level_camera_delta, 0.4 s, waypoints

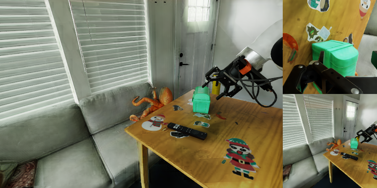R 289 259 577, -61 76 22, -71 -65 27, 80. Camera 374, -3 38 92, 100 9 0

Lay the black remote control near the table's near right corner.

R487475486498482475499
